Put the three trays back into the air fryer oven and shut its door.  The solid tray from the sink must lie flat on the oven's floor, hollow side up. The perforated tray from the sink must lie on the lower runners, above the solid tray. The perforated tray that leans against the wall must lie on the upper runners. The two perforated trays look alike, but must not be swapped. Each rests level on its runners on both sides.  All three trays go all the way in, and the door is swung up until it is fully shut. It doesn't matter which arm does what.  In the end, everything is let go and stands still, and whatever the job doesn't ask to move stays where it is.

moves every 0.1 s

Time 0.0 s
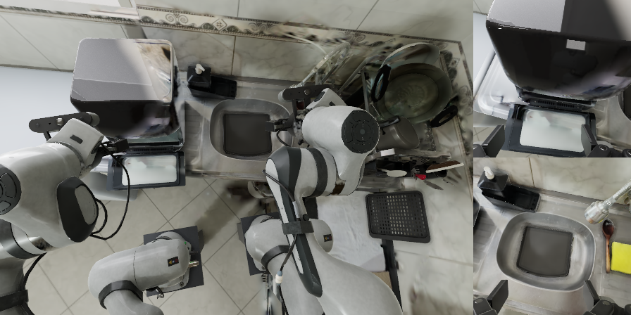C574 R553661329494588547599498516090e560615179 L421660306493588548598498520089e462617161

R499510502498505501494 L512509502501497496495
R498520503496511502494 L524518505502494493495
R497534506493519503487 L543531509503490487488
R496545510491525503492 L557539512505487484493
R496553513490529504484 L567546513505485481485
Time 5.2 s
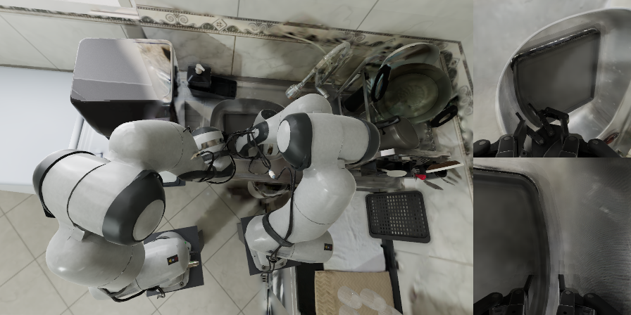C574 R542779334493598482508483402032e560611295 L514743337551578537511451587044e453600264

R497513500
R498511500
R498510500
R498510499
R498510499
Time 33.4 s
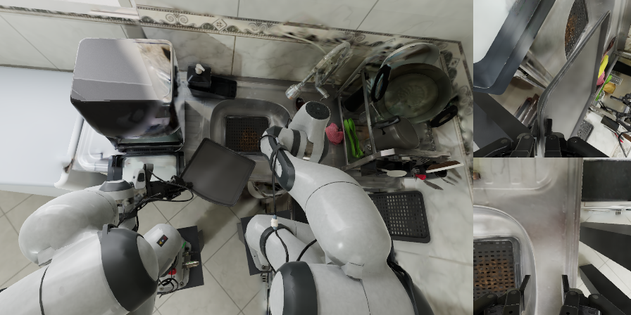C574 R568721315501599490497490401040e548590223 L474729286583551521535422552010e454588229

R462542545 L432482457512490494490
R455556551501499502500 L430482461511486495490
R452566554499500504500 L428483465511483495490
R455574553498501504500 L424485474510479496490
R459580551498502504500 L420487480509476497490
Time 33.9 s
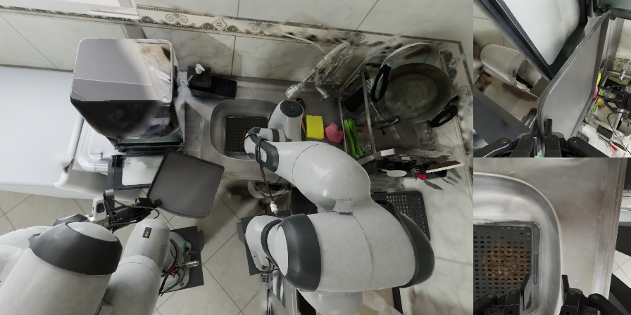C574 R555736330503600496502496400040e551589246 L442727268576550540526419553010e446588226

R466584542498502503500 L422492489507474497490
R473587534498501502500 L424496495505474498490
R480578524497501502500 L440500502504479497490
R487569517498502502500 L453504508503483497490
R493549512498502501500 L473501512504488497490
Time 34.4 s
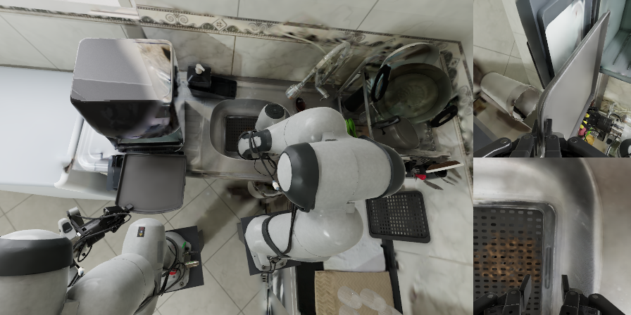C574 R547758338500600495504495400040e555596275 L416729265562552559512419558010e435589223

R497533510 L487498512504493497490
R497521508 L495494510505495497490
R497515507 L498492509505496498490
R497515506 L498491508505496498490
R497515504 L498491508505496499490
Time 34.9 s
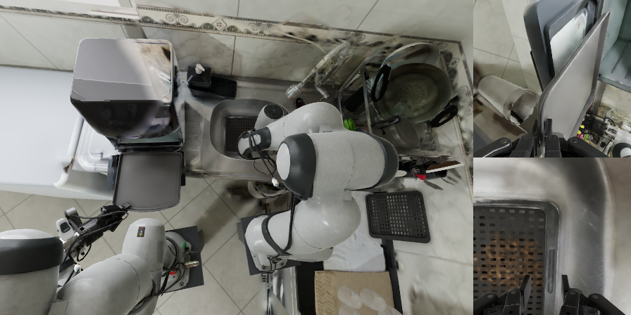C574 R547761339500600495503495400040e556599280 L414730267560551561509419558010e432590223

R497515503 L499492507505497499490
R497515502 L501493504504499499490
R499512501 L501495502503500500490
R500508500 L501497501
R501503500 L500498501
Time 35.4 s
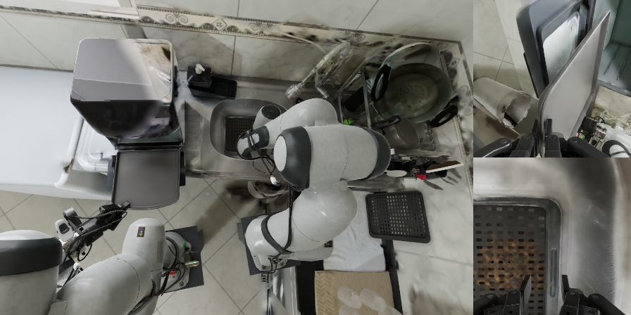C574 R547766340501600494502494400040e556602284 L414728268560548564507417555010e431590223

R501498500
R500496499
R500495499
R500495498
R500495498
R500495498
R500495498
R500495498
R500496497
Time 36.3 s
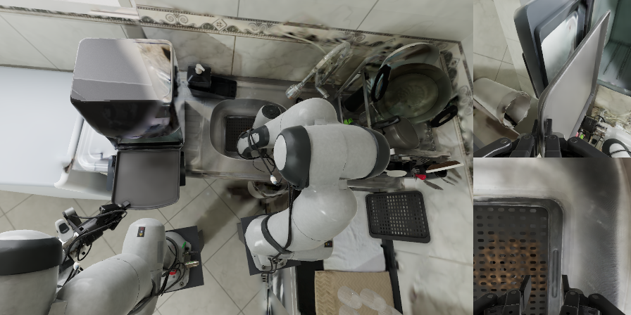C574 R547765341501600495502495400040e556602285 L414728268560548564507417555010e432590223

R500497496
R500498495
R500499495
R500500496
R500500498
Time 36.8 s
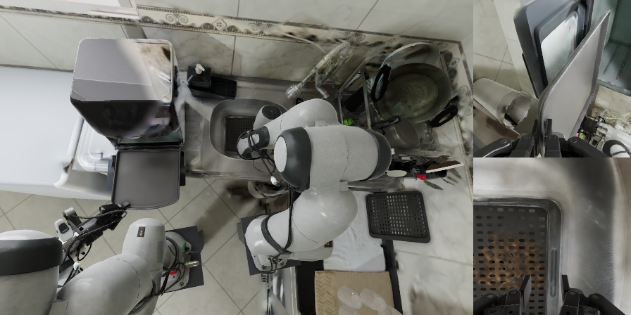C574 R547765340501600495502495400040e556601284 L414728268560548564508417555010e432590223

hold
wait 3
L498503505499499500490
L495506510498498500490
L492508514497498501490
L490511516495498501490
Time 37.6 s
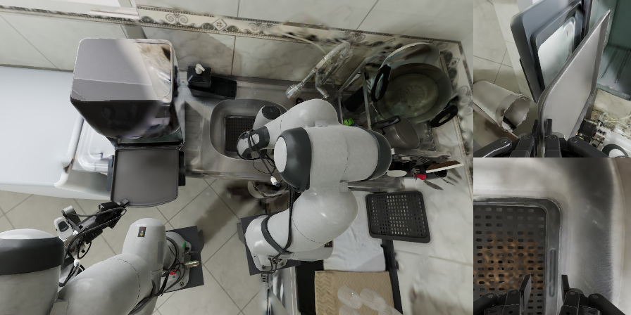C574 R547765340501600494502494400040e555601284 L413728271558549565507417555010e432590223

L491511516495499501490
L493510516496500501490
L495509516
L495509515
L496509511
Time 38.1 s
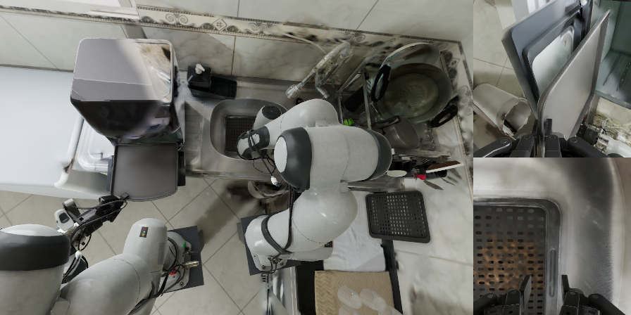C574 R547765340501600494502494400040e556601284 L411729276557551565508418557010e432590225

L496508507
L496508503
L496508502
L496508502
L496508502
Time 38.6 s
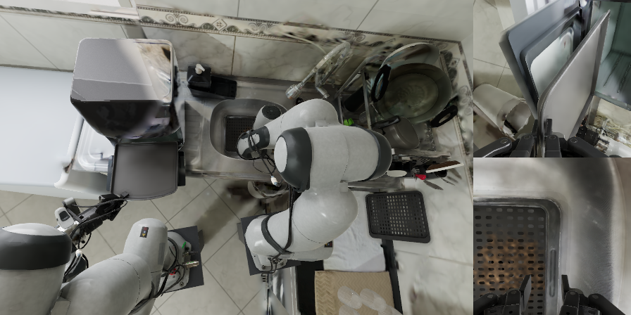C574 R547765340501600494502494400040e556601284 L411729277557552564509419558010e432590225

L497508502
L498506501
L499505500
L499502500
hold
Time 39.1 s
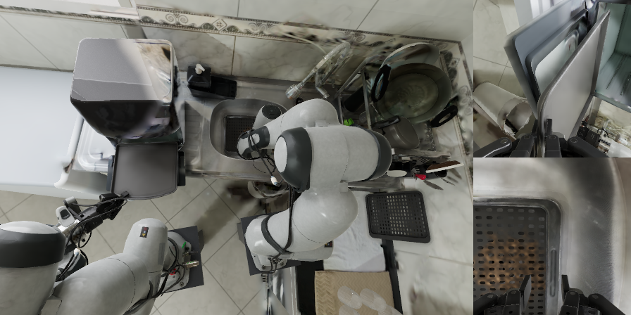C574 R547765340501600494502494400040e556601284 L411731278558552563508419559010e429591226

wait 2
L500498499
L500498499
L501498499
L501498499
L501498499
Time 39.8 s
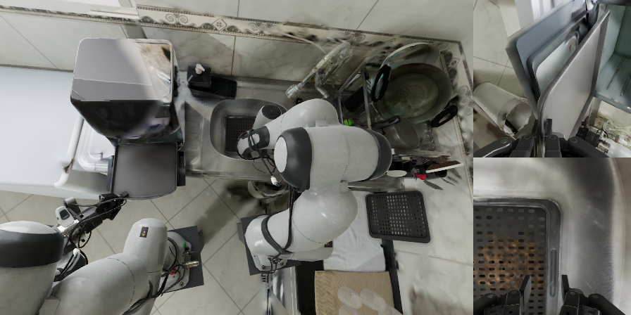C574 R547765340501600494502494400040e556601284 L410731278557552564507419559010e428591226

L501498500
L501498503
L501498506
L501498509
L500498511
L500498513
L499499514
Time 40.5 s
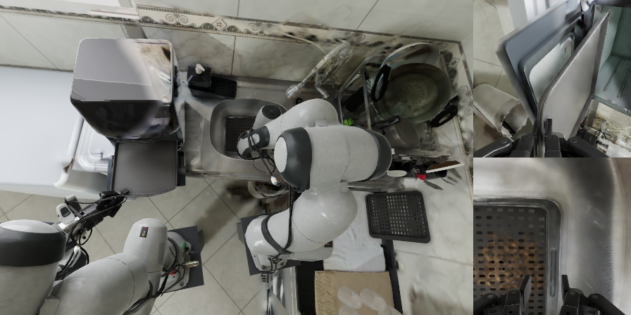C574 R547765340501600494502494400040e556601284 L410731281557551564507419558010e429591227

L499499515
L499500515
L499501512
L499501508
L499502504
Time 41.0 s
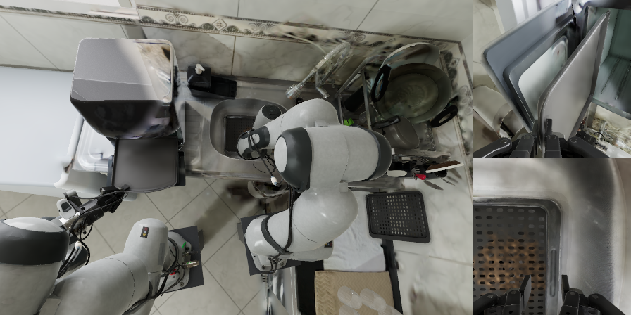C574 R547765340501600494502494400040e556601284 L410730284557551565508418557010e429591228

L499502503
L499502502
L499502502
L499501502
L499501502
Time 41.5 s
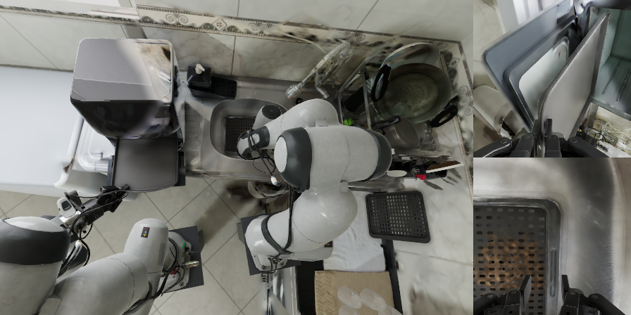C574 R547765340501600494502494400040e556601284 L410730285557552564508419558010e429591228

hold
hold
hold
hold
hold
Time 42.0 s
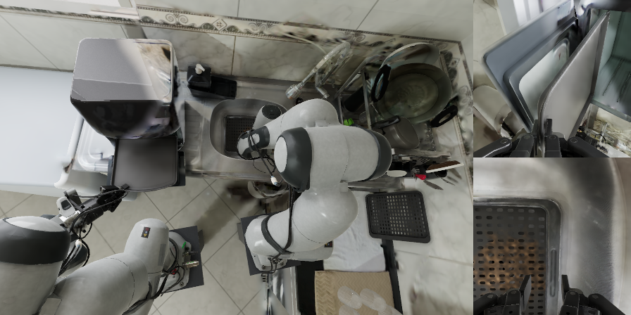C574 R547765340501600494502494400040e556601284 L410731285557552564508419559010e429591228

hold
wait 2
R499509499500500500505 L501501505
R499517499499501500505 L501501511
R499524500499501500508 L501502517
R499529502 L500504521
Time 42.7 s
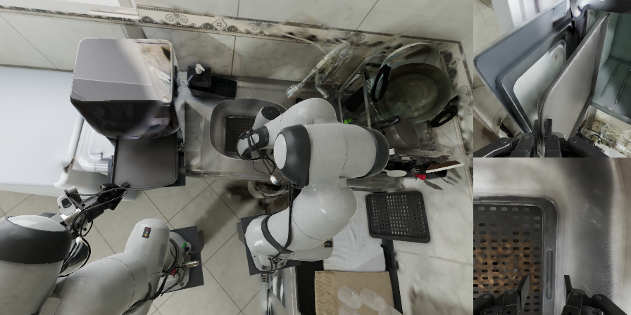C574 R546768338500600492502492400047e556603286 L410730288557552564508419558010e429591229

R500531504 L499505525
R500532504 L499506527
R501528504 L498507529
R501524504 L498507530
R502519505 L497507531
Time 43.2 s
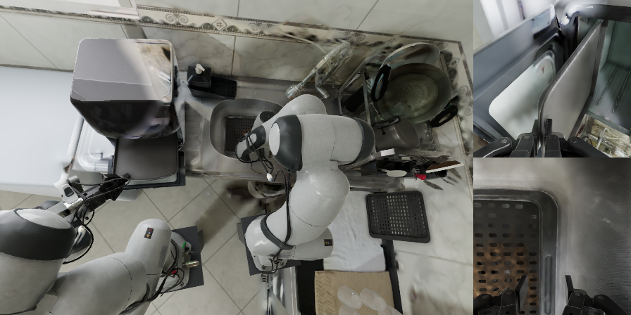C574 R546778338499600491502491400049e555610295 L410730297556552564508419558010e428592232

R502516505 L497507531
R502514505 L497507531
R502513504 L497507531
R502513504 L497507533
R502513504 L496506536
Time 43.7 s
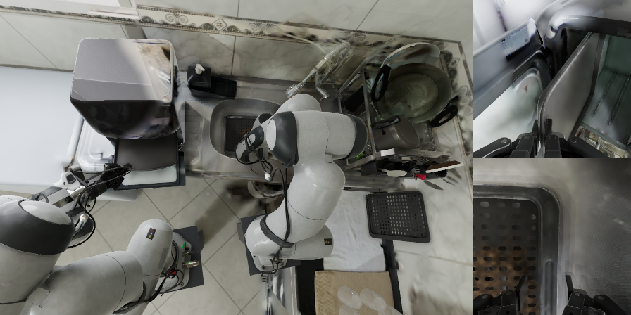C574 R546782338499600491501491400049e555614298 L409731307557552564508419558010e425593235

R502510504 L496506538
R502506504 L496506539
R502503504 L497506539
R502502504 L497506538
R502502504 L497506538
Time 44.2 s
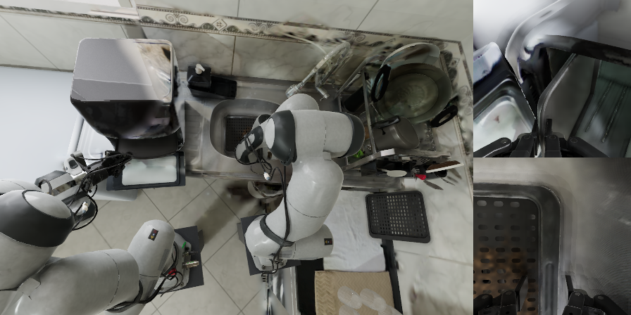C574 R546784338499600492502492400049e555615300 L408732321557552564509419558010e421596240

R502502504 L496506539
R502502503 L496506538
R501501501 L496505538
L497505528
L498504518
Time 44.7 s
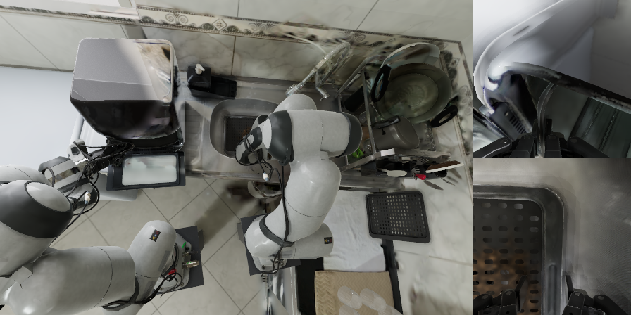C574 R546784339501600493501493400049e553615300 L408733332557552563509419559010e418598244

L498504510
L498503506
L498502505
L498501505
L499501505
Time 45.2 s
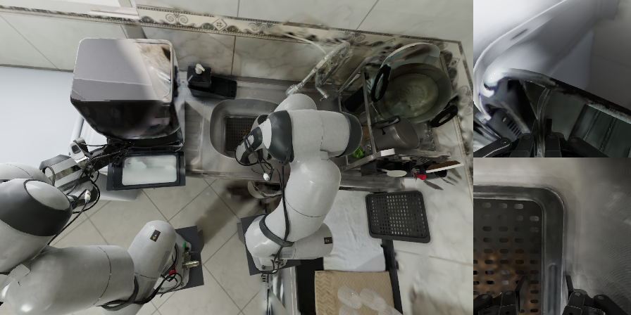C574 R546784339501600493501493400049e553615300 L407733333557552563508420559010e417599245

L499501504
L499501502
hold
hold
hold
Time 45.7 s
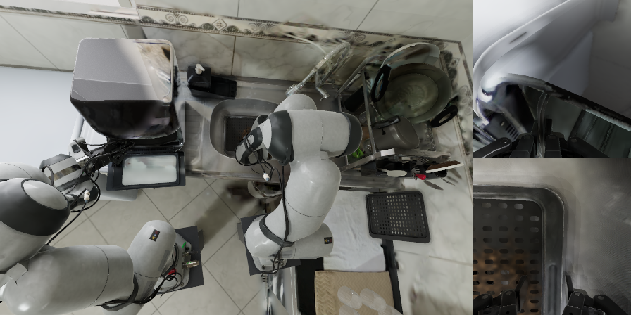C574 R546784339501600493501493400049e553615300 L407734334557552564508419559010e416600245

hold
hold
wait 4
L500499499500500500520
L500499499500500500520
L500499499500500500520
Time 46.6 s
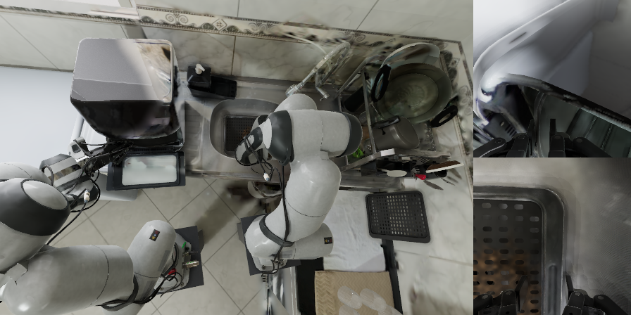C574 R546784339501600494501494400049e553615300 L407734334557552564508419559019e416600245

L501499499500500500510
hold
hold
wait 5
L493493490
L486487482
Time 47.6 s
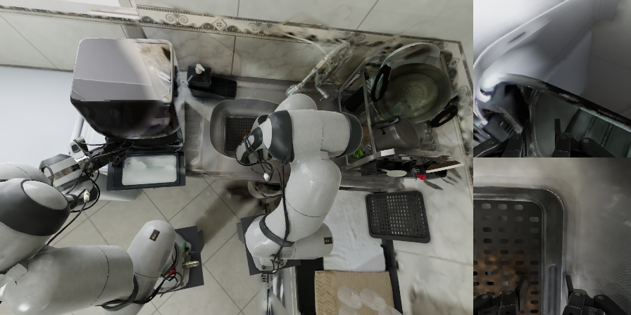C574 R547784339501600494501494400049e554615300 L407733334557551564507419558030e416599245

L481483476501501501500
L480482471501502503500
L492490474505505511495
L504499478509508518495
L518507480515512527492
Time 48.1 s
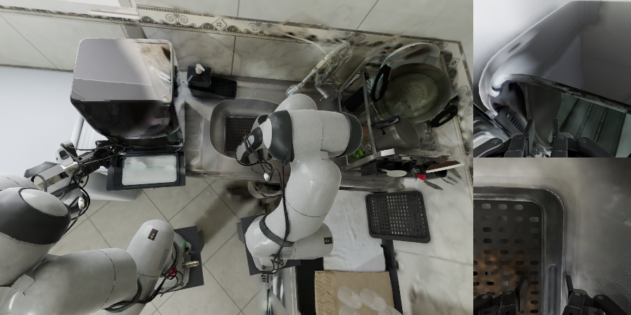C574 R547784339501600494501494400049e554615300 L402727328555550567517415549025e420596241

L523511482519513534500
L524514483521513538493
L526514483521513540500
L525513483521514541500
L525512483521514542500
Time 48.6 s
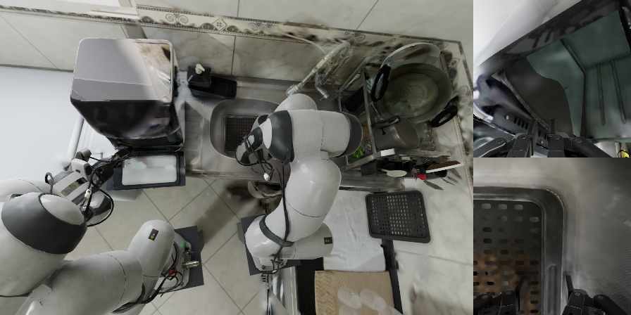C574 R547784339501600494501494400049e554615300 L410730325542549576561423516018e427593239

L524512484521514541500
L523512484520514540500
L521512488517512534500
L519510493514511528500
L519512507508508517482
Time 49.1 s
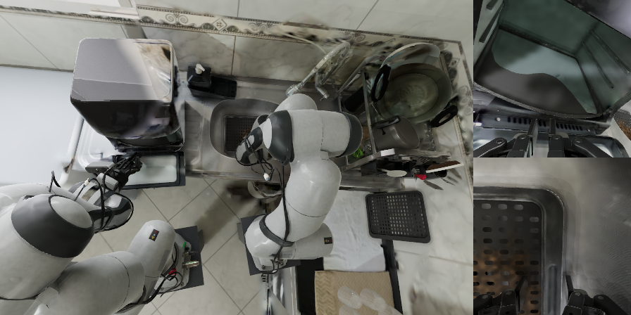C574 R547784339501600494501494400049e554615300 L417733321532545584590457489017e430592239

L519517519504505509482
L516516519501503504483
L512516513499503501500
L505516506498502501500
L501514503497501501500
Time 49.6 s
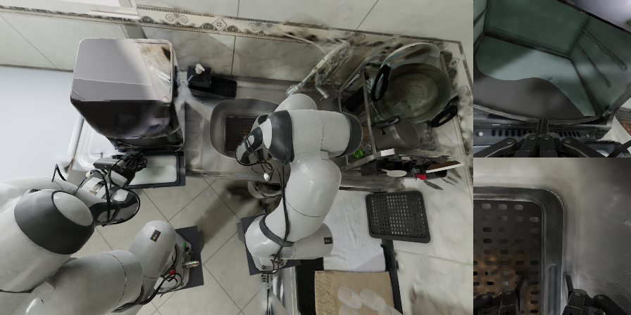C574 R547784339501600494501494400049e554615300 L421734325531543585591462485000e428593241

L500513501497501501500
L501513501497501501500
L502511501
L502508502
L502505501
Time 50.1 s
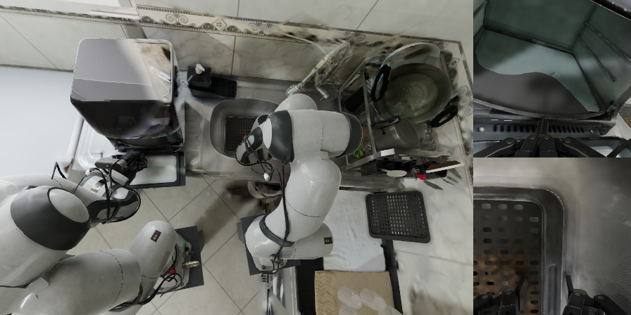C574 R547784339501600494501494400049e554615300 L421737326531545584592463486000e426594242

L501502501
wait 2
L500498499
L500498499
L500498499
L500498499
L500498499
L500498499
L500498499
L499497502
L499497505
L498496508
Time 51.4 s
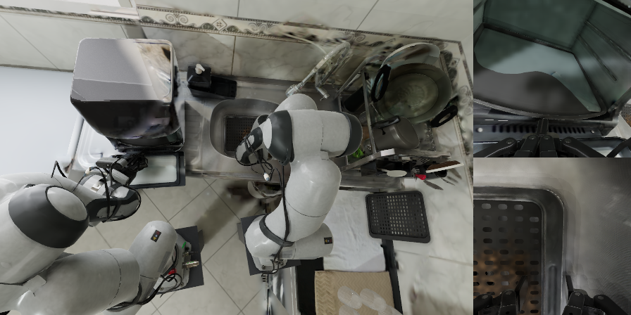C574 R547784339501600494501494400049e554615300 L421738326532545583592462486000e425595243

L498496510
L498497511
L498497510
L498498507
L499499505
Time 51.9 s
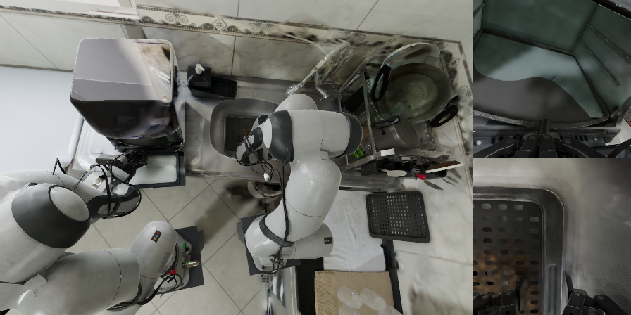C574 R547784339501600494501494400049e554615300 L421737329531545584592464485000e426595244

L499500503
L499500503
L499500503
L499500503
L499500503
L499500502
hold
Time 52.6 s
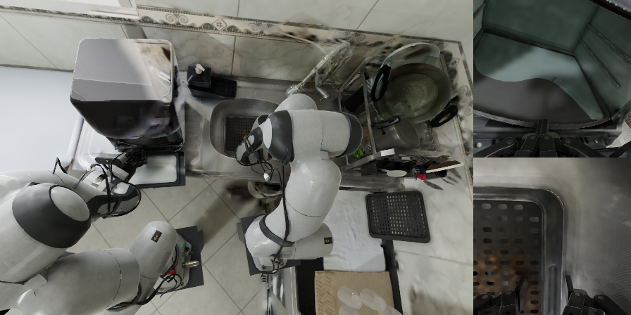C574 R547784339501600494501494400049e554615300 L421737330531545583592463486000e426595244

hold
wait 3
L500501503
L500501506
L500501509
L500501511
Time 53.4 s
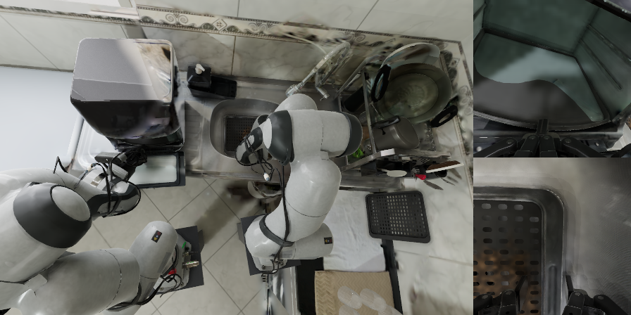C574 R547784339501600494501494400049e554615300 L420736331531545583592463486000e426595244

L500502512
L500503512
L500504509
L500504506
L500505503
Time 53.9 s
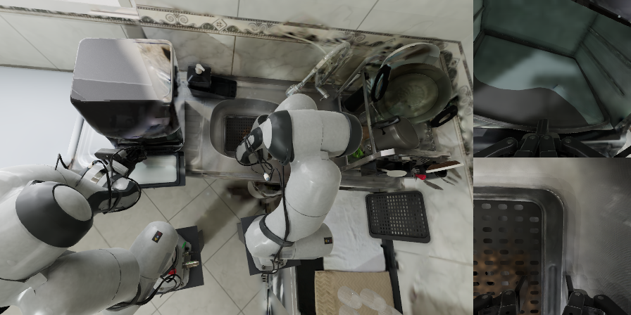C574 R547784339501600494501494400049e554615300 L420735334531545583592463485000e426595245

L500505502
L500505502
L500505502
L501504501
L501503501
L500502501
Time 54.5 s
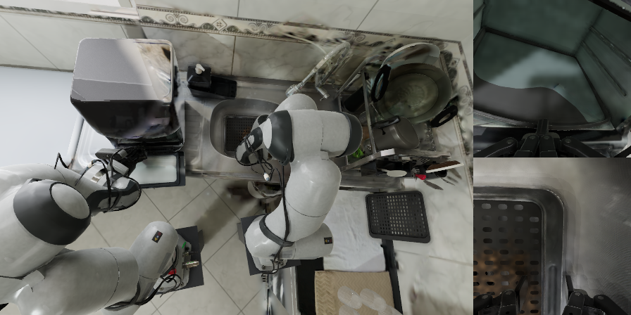C574 R547784339501600494501494400049e554615300 L420737334532545583591462486000e425596246

hold
hold
hold
hold
hold
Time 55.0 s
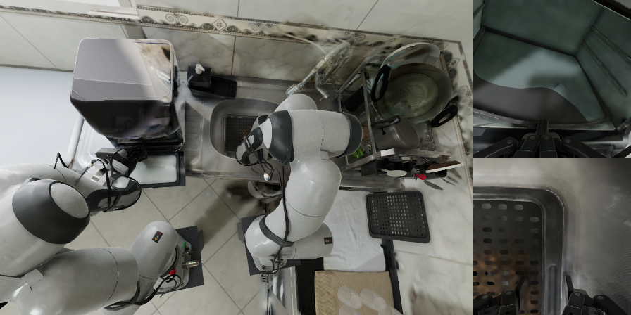C574 R547784339501600494501494400049e554615300 L420737335532545583591462486000e424596246

R499501499499500500460 L500499503
R499501499499500500460 L500499506
R499502499499500500460 L500499508
R499502497498499500468 L499500510
R498501498498499500478 L499501511
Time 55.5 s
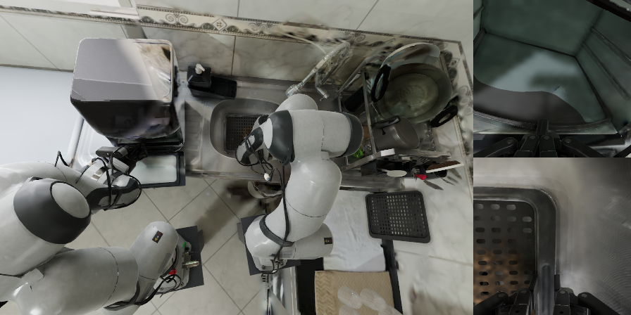C574 R547784339501600494500494400023e554615300 L420736337531545583592463486000e425596246

R498501498498499500478 L499501511
R498501498498499500478 L500501508
R498501498 L499501506
R498501498 L499501505
R498501498 L499501505
R498501498 L499501505
R498501498 L499501505
R498501498 L499501505
R498501498 L499501505
R498501498 L499501505
R498501498 L499501505
R498501498 L499501505
R498501498 L499501505
R498501498 L499501505
R498501498 L499501505
R498501498 L499501505
R498501498 L499501505
R498501498 L499501505
R499496499 L500497495
R500491499 L500492485
R500487499 L501485474
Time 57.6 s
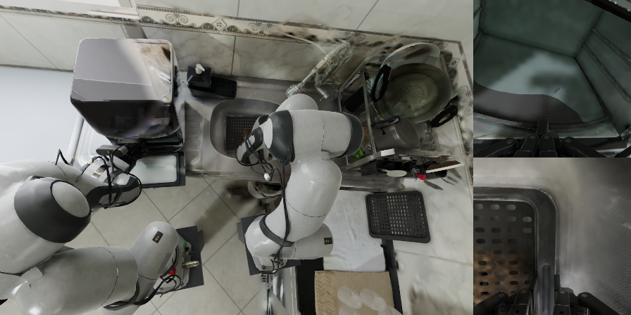C574 R547784339500600494500494400023e554615300 L420736338531545583592463485000e425596246

R500483499 L502478463
R500480499 L502470452
R500476500 L503462446
R500472501 L505460447
R499469502 L506461450
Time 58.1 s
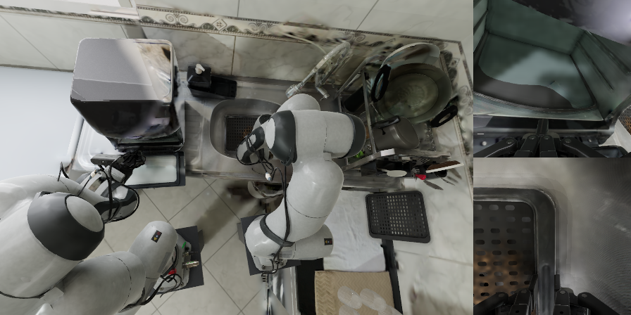C574 R548784338500600491499491400023e555615299 L420731326531546583592463486000e434592239

R499470504 L507469462
R498471505 L507478473
R498473506503498500490 L507485482
R498474506503498500490 L506489486501502497500
R498474506503498500490 L506491488501502497500
